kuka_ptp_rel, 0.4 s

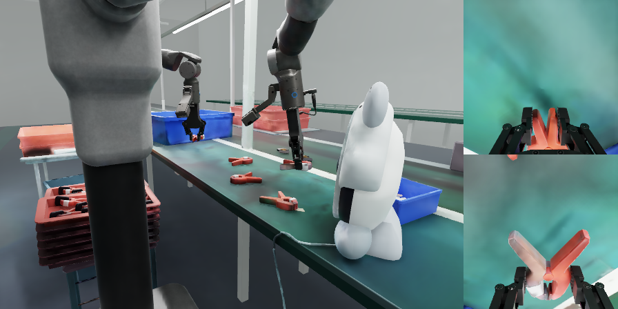R joints 105 32 -125 -101 9 24 62, 411 -173 58, 12 -13 -98, 76 65 0, 42. L joints 64 110 -42 -116 8 5 -67, 338 331 54, 9 10 -99, -75 66 0, 24. Camera -93 -682 242, 50 84 -23, 86 -51 0

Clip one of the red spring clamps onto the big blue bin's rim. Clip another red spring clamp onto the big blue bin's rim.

R: GRIP(0.0)
L: PTP_REL {A1 -0.14, A2 -0.07, A3 -0.10, A4 0.18, A5 -0.24, A6 0.04, A7 0.08}
L: GRIP(0.0)
